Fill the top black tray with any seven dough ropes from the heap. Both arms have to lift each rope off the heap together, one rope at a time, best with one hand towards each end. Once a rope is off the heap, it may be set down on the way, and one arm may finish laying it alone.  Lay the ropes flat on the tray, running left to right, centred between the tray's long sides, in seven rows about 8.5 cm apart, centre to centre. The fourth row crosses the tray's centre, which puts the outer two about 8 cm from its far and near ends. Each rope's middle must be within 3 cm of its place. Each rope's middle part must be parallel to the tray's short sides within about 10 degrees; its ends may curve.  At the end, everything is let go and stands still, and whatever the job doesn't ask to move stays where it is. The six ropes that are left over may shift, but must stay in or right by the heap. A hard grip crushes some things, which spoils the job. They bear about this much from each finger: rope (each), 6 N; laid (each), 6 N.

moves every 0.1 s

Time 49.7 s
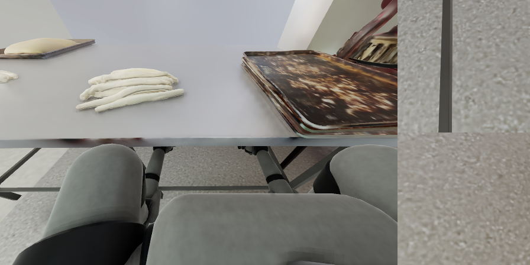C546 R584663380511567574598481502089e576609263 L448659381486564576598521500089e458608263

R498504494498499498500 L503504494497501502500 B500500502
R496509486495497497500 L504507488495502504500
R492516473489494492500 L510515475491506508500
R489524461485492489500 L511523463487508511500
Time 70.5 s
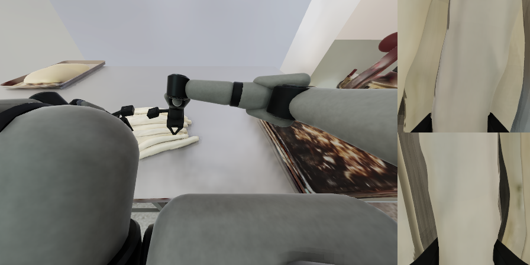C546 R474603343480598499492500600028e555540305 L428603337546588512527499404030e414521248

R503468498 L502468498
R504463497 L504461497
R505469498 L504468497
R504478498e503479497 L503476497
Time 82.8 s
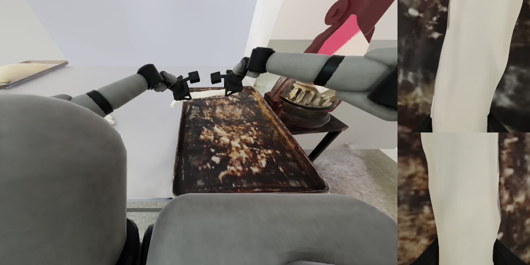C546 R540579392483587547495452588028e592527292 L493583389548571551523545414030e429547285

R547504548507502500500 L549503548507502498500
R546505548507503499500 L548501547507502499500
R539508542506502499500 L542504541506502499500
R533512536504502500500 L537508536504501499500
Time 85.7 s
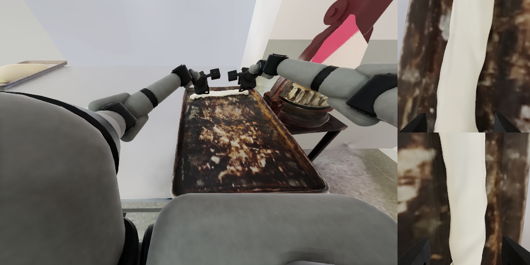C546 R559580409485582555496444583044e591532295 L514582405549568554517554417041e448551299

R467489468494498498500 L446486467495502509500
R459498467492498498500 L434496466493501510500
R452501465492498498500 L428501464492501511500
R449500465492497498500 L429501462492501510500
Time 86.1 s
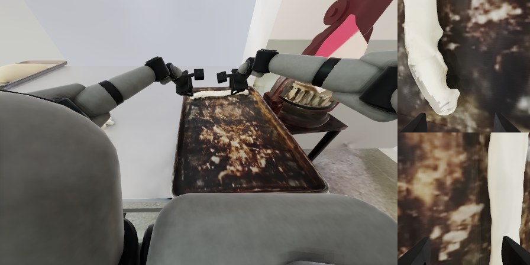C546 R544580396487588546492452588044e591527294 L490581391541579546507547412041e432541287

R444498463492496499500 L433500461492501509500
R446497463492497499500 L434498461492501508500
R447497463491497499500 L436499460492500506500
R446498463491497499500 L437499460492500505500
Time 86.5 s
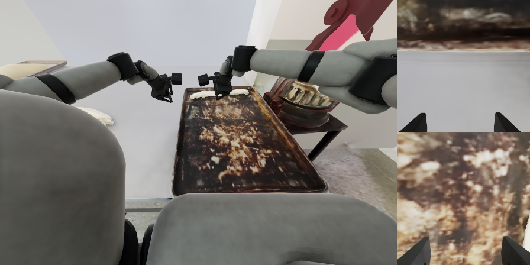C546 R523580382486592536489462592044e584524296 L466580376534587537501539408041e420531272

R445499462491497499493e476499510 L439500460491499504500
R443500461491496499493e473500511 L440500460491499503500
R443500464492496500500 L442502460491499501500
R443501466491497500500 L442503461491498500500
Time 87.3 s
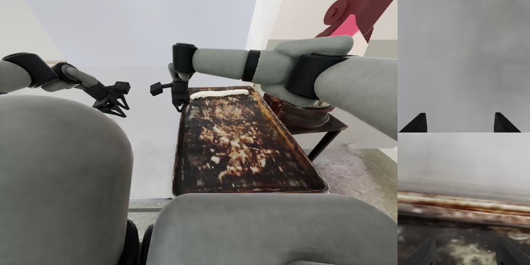C546 R478582357484598513481484597037e556526303 L423582347536592516503516401041e415519250

R440502468490497501500 L447504465490497494500
R440503467490496501500 L449504466491497493500
R445502470492497502500 L455501471493498493500
R452502474493497502500 L461502474494498494500
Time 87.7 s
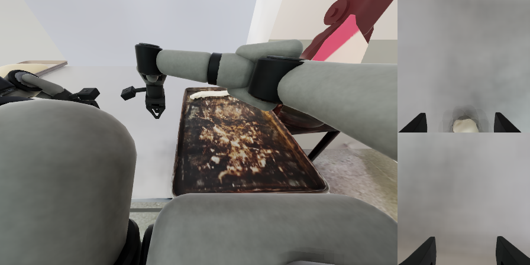C546 R458583348482598502478494597037e538527301 L405584335544590507506505400041e414519250

R467502481494498501500 L474501482495499496500
R478502487496498500500 L483500488497499497500
R489500492 L493498496
R497499496 L499499499
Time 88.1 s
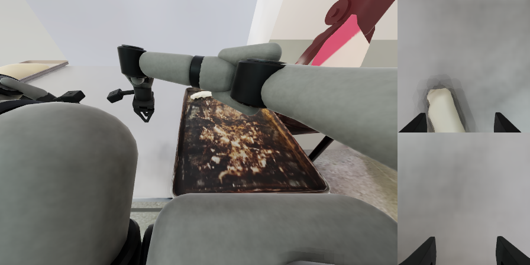C546 R448584343481598497476498597037e529527298 L397584329547588504508500400041e414521251

R500499498
L501498500
L500498500
L501498500
L501498500
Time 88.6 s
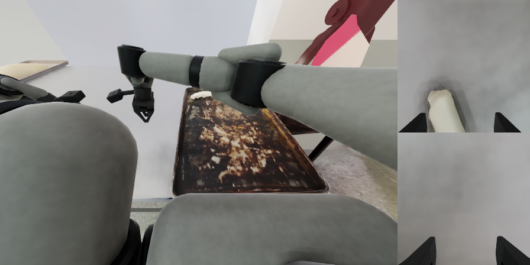C546 R448584342481598496476499597037e529527298 L397584329548588504508500400041e414521251

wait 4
B500504500
B500509500
B500514500
B500517500
B500518500
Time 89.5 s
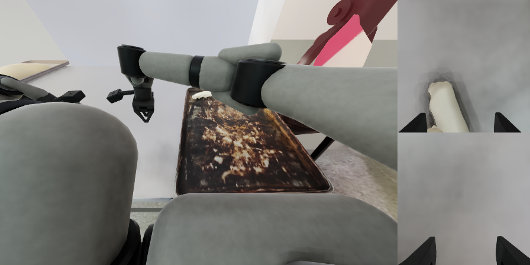C546 R448584342481598496476499597037e529527298 L397584329548588504508500400041e414521251

B500519500
B500519500
B500519500
B500519500
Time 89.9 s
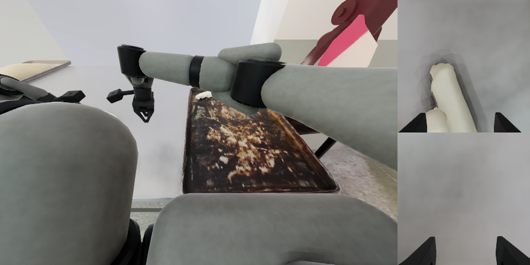C546 R448584342481598496476499597037e529527298 L397584329548588504508500400041e414521251

B500519500
B500519500
B500519500
B500518500
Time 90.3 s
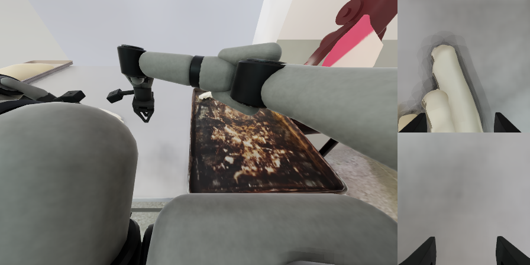C546 R448584342481598496476499597037e529527298 L397584329548588504508500400041e414521251

B500518500
B500518500
B500519500
B500519500
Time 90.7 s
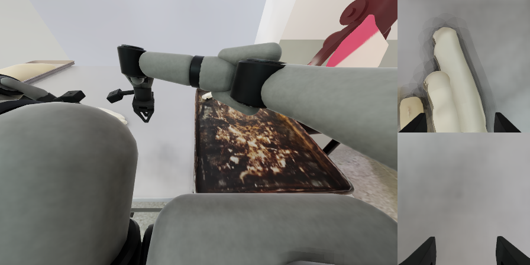C546 R448584342481598496476499597037e529527298 L397584329548588504508500400041e414521251

B500519500
B500519500
B500519500
B500519500
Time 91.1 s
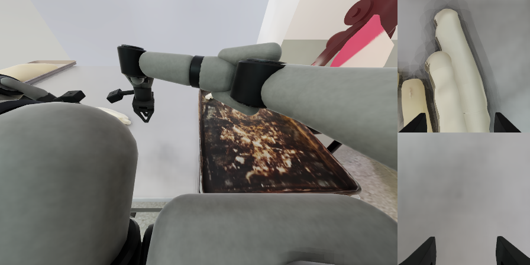C546 R448584342481598496476499597037e529527298 L397584329548588504508500400041e414521251

B500519500
B500518500
B500518500
B500518500
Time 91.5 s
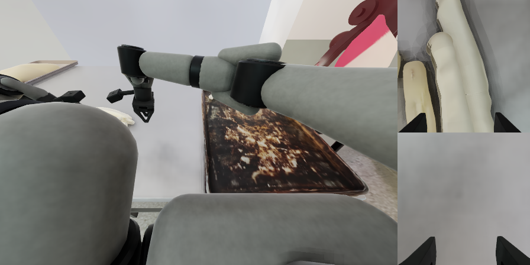C546 R448584342481598496476499597037e529527298 L397584329548588504508500400041e414521251

B500519500
B500519500
B500519500
B500519500
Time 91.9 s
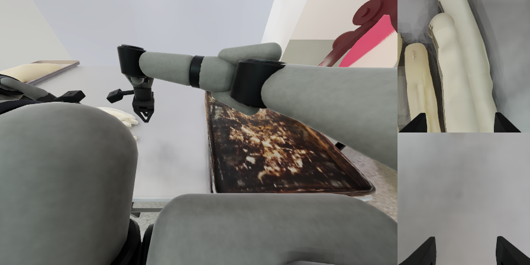C546 R448584342481598496476499597037e529527298 L397584329548588504508500400041e414521251

B500519500
B500519500
B500518500
B500518500
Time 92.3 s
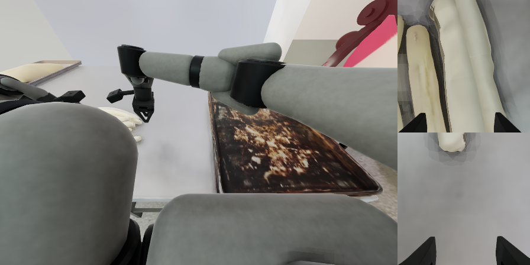C546 R448584342481598496476499597037e529527298 L397584329548588504508500400041e414521251

B500518500
B500519500
B500519500
B500519500
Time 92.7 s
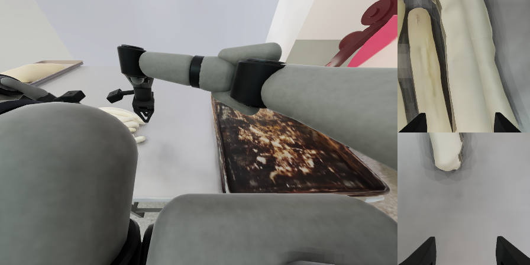C546 R448584342481598496476499597037e529527298 L397584329548588504508500400041e414521251

B500519500
B500519500
B500519500
B500519500
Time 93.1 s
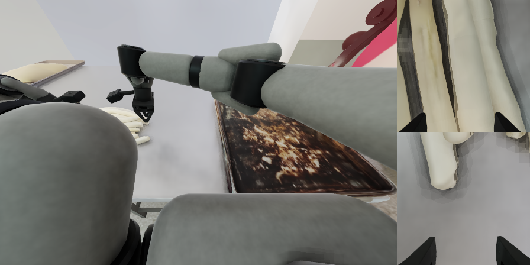C546 R448584342481598496476499597037e529527298 L397584329548588504508500400041e414521251

B500518500
B500518500
B500518500
B500519500
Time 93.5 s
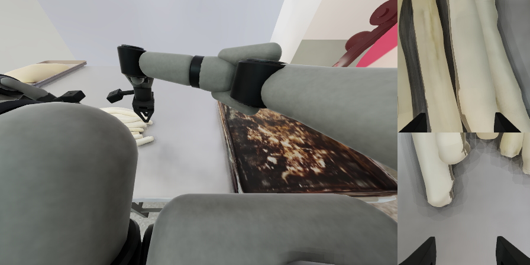C546 R448584342481598496476499597037e529527298 L397584329548588504508500400041e414521251

B500519500
B500519500
B500519500
B500519500
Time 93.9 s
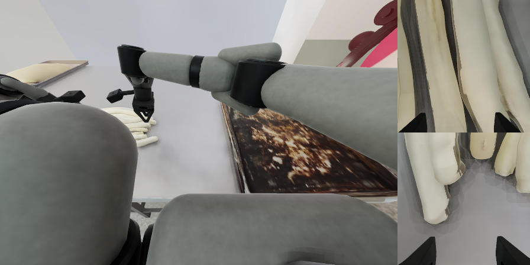C546 R448584342481598496476499597037e529527298 L397584329548588504508500400041e414521251

B500519500
B500518500
B500518500
B500518500
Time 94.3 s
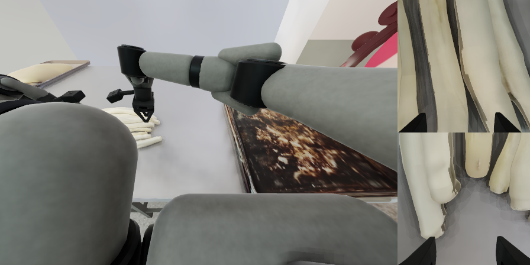C546 R448584342481598496476499597037e529527298 L397584329548588504508500400041e414521251

B500519500
B500519500
B500519500
B500519500
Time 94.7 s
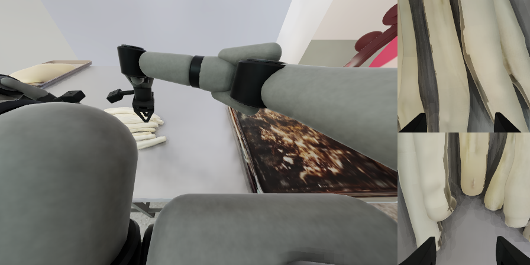C546 R448584342481598496476499597037e529527298 L397584329548588504508500400041e414521251

B500519500
B500519500
B500519500
B500518500
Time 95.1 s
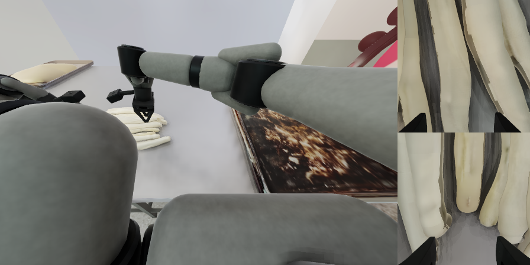C546 R448584342481598496476499597037e529527298 L397584329548588504508500400041e414521251

B500518500
B500518500
B500519500
B500519500
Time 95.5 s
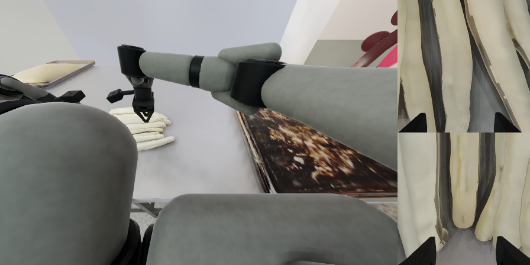C546 R448584342481598496476499597037e529527298 L397584329548588504508500400041e414521251

B500519500
B500519500
B500514500
B500509500
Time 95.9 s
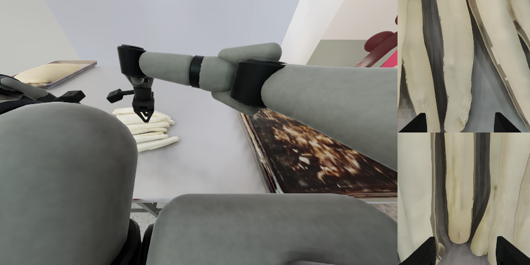C546 R448584342481598496476499597037e529527298 L397584329548588504508500400041e414521251

hold
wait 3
R501505500 L502505500
R501511500 L504511501
R501524499 L509523502
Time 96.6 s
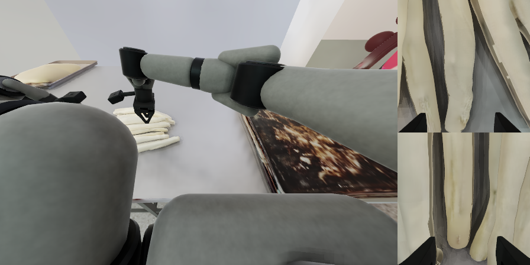C546 R448587343481598496476499597037e529529299 L398586330548588504509500400041e414522251

R502535498 L513534502499499500500
R501538497500501500500 L516539502
R499536497 L515538502
R499529497 L510530502
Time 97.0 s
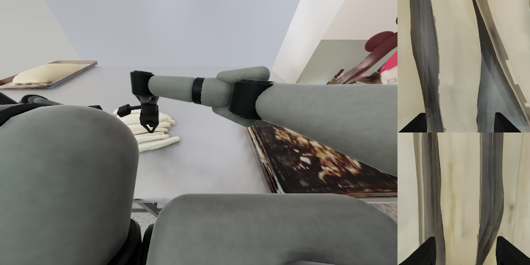C546 R449601342481598496477500597037e530536300 L403600330548588504509499400041e413525252

R500524499 L506524501
R500517500 L503517501
R499514499 L502515500
R498509499 L501511500
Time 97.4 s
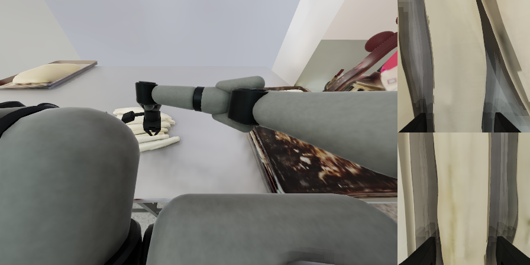C546 R449607342481598496478500597037e530540300 L404606331548588503509499400041e413528254

R498507500 L499508500
R499504500 L499505500
R499502500 L500502501
hold
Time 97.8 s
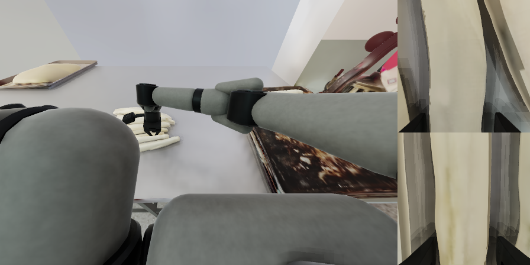C546 R449609342481598496478500597037e530541300 L404608330548588503509499400041e413529254

hold
R500501498500500500486 L500501502500500501483
R500501497500500500486 L500501502500500501483
R500501498500500500493 L500500502500500500491
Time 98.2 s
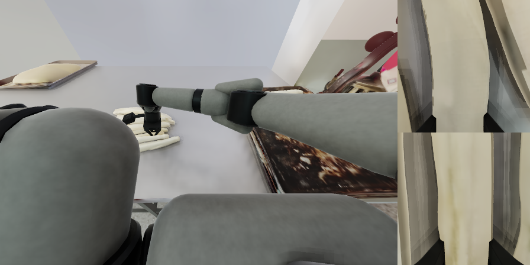C546 R449609342481598496478500597024e530541300 L404608331548588503509499400026e413529254

hold
R499498498 L501498501
R500497499 L500496501
R499489498 L500489500
R499481498 L500483500
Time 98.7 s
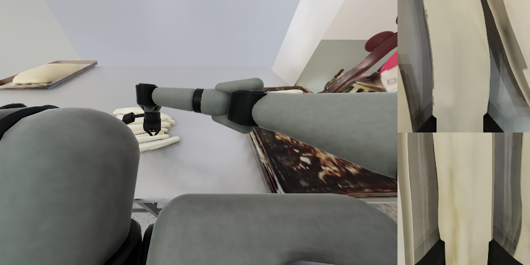C546 R449608341481598496477499597024e530540300 L404608331548588503509498400025e413528254

R500471497 L501471499
R501464497 L502462498
R501462495 L503460497
R503463495 L503461497
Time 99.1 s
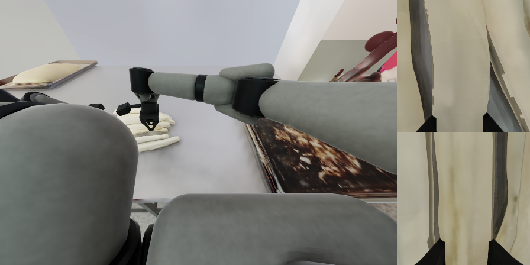C546 R450595341481598496477499597024e532534301 L405595330547588503509498400025e414523251

R502472495 L503470497
R501479497 L503478498
R500490497 L502489498
R500494498 L501494499
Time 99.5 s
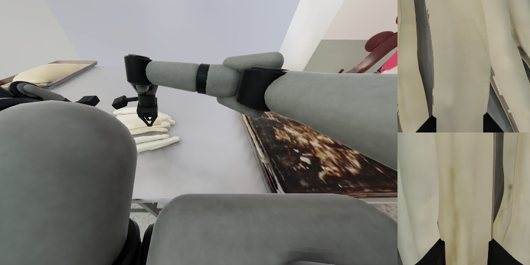C546 R450589340481598496477499597024e533530300 L406589330547588504509499400025e414519248

R499497497 L501496499
R499497497 L501497499
R499497498 L501497499
R499497498 L501497499
R499497498 L501497500
R499497499 L501497500
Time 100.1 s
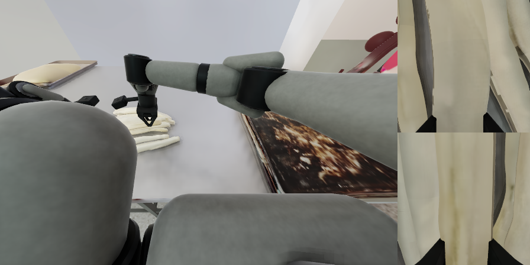C546 R450589340481598496477499597024e533530301 L406589329547588503509499400025e414519248

R499498499 L501498500
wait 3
B500495500
B500490500
B500486500
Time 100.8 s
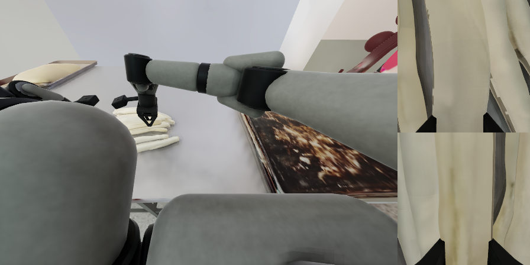C546 R450589340481598496477500597024e533530301 L406588329547588503509499400025e415519248

B500482500
B500481500
B500481500
B500481500
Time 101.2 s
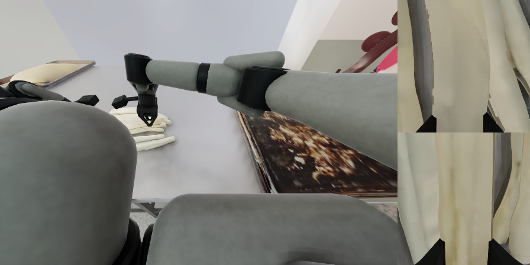C546 R451589340481598496477500597024e533530301 L406588329548588503509499400025e414519248

B500481500
B500482500
B500482500
B500482500
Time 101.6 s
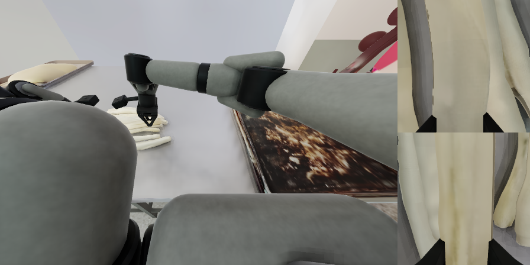C546 R451589340481598496477500597024e533530301 L406588329548588503509499400025e415519248

B500481500
B500481500
B499481500
B499481500
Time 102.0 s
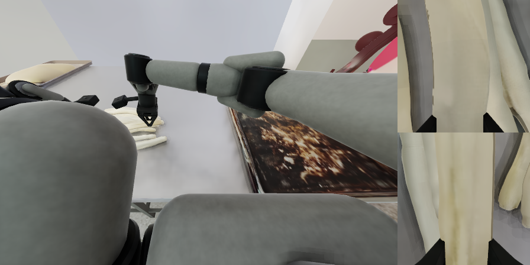C546 R451589340481598496477500597024e533530301 L406588329548588503509499400025e414519248

B500481500
B500482500
B500482500
B500482500
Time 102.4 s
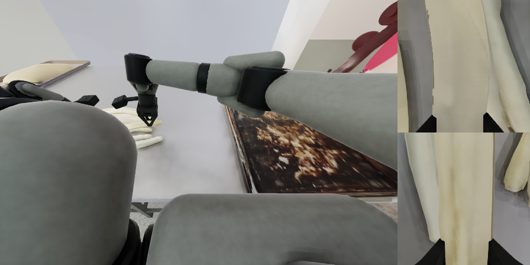C546 R451589340481598496477500597024e533530301 L406588329548588503509499400025e414519248

B500481500
B500481500
B500481500
B500481500
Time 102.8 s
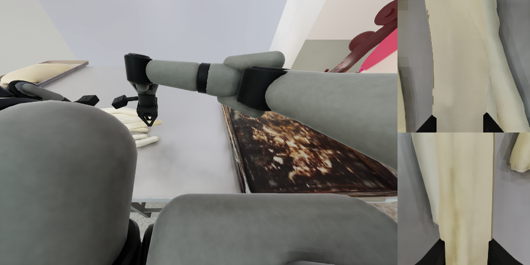C546 R451589340481598496477500597024e533530301 L406588329548588503509499400025e415519248

B500481500
B500481500
B500482500
B500482500
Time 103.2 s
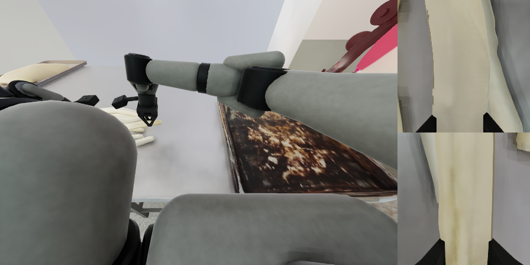C546 R451589340481598496477500597024e533530301 L406588329548588503509499400025e415519248

B500482500
B500481500
B500481500
B500481500
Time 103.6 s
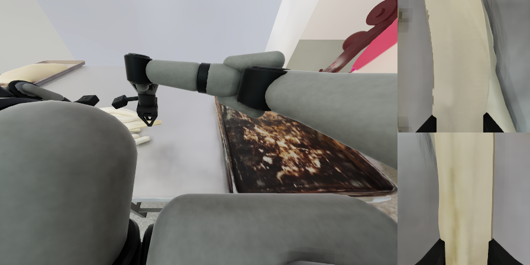C546 R451589340481598496477500597024e533530301 L406588329548588503509499400025e414519248

B500481500
B500481500
B500482500
B500482500
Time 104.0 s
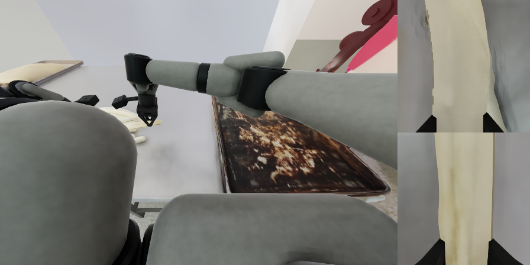C546 R451589340481598496477500597024e533530301 L406588329548588503509499400025e415519248

B500482500
B500481500
B499481500
B499481500
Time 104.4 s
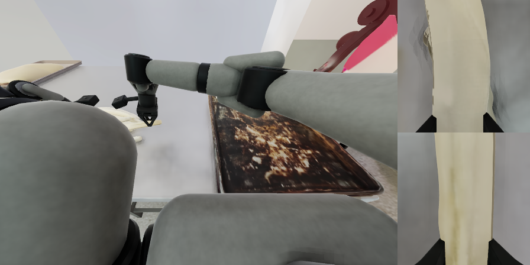C546 R451589340481598496477500597024e533530301 L406588329548588503509499400025e414519248

B500481500
B500481500
B500481500
B500481500
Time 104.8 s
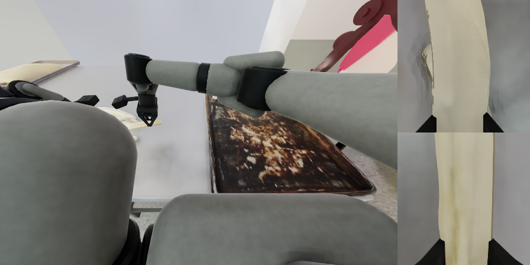C546 R451589340481598496477500597024e533530301 L406588329548588503509499400025e414519248

B500482500
B500482500
B500482500
B500486500
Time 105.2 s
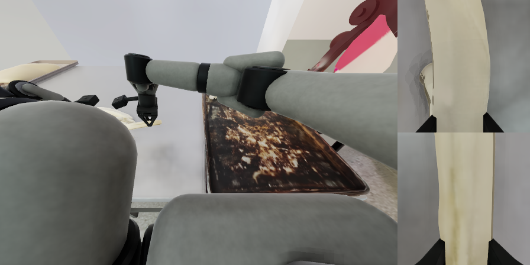C546 R451589340481598496477500597024e533530301 L406588329548588503509499400025e414519248

B500491500
hold
hold
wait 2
R506497503 L506497503
